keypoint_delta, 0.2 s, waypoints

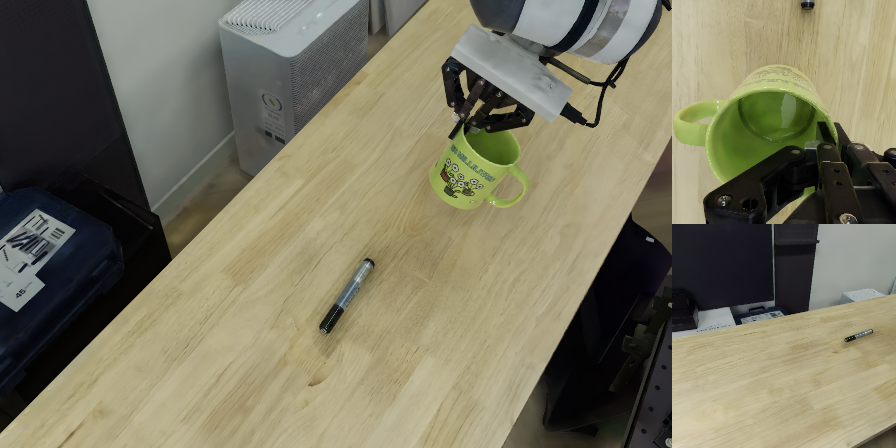R 161 683 698, -35 94 1, -82 -31 48, 6. Camera 862, 0 78 62, 100 0 0

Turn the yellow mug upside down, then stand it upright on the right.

R459543518549507500556518492
